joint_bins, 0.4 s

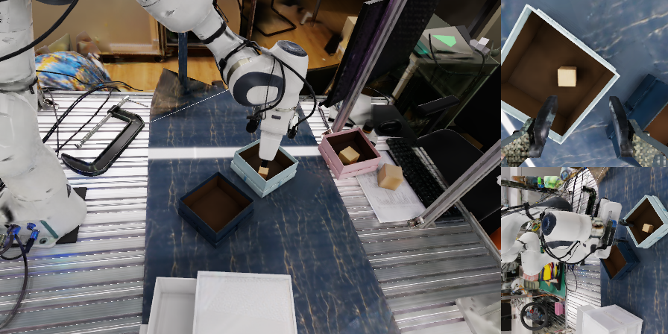R joints 13 15 -5 -123 -1 139 75, 563 72 134, 2 -2 -100, -36 -93 1, 53. Camera 317 -508 773, 22 63 -74, 97 -17 15

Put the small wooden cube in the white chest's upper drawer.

128 133 129 132 130 129 129 162
